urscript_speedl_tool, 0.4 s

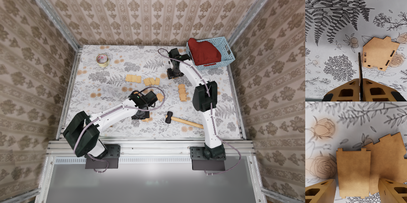R 160 835 485, 3 98 20, 97 -8 23, 45. L -66 787 181, -3 100 0, 100 3 5, 2. Camera 850, 1 94 33, 100 -1 0

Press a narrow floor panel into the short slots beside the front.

speedl(in_tool([0.004, 0.000, 0.006, 0.01, -0.01, 0.00]), a=5) # right
rq_move(132) # right
speedl(in_tool([-0.001, -0.001, 0.001, 0.00, 0.00, -0.01]), a=5) # left
rq_move(255) # left
